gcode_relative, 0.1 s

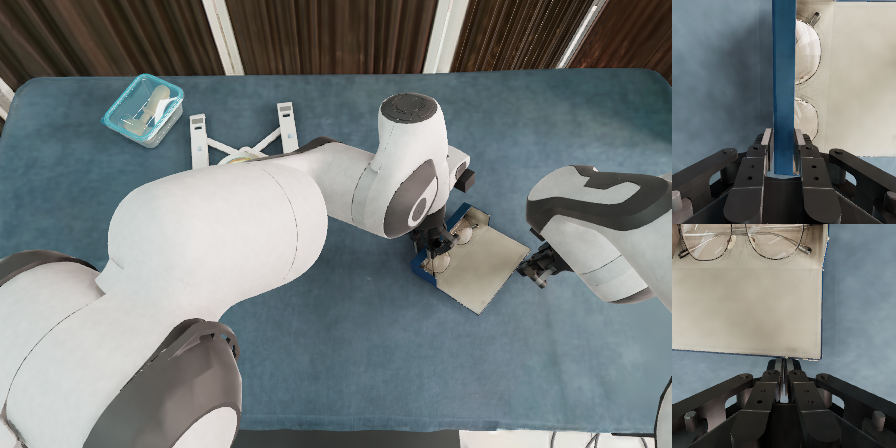R 491 -355 39, 6 28 -96, 78 -61 -13, 1. L 522 -176 55, -19 -20 -96, -63 -72 27, 18. Camera 206 -30 867, 40 1 -91, 1 -100 -1

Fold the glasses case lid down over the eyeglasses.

T1 G91 G1 X0.7 Y0.4 Z-0.1 A0.0 B0.0 C0.0 S1.0
T2 G91 G1 X-1.4 Y-1.7 Z-1.4 A2.2 B-1.8 C0.1 S0.0
